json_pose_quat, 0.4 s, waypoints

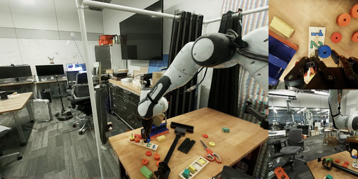R 628 -132 67, 0 -1 -100, -32 95 -1, 37. Camera 142 460 603, 69 -68 -24, -71 -71 -2
{"arm": {"position": [0.628, -0.132, 0.067], "rotation": [0.003, 0.162, -0.987, 0.006], "gripper": 0.037}}

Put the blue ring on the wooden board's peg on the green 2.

{"arm": {"position": [0.638, -0.147, 0.046], "rotation": [0.000, 0.150, -0.989, 0.001], "gripper": 0.000}}
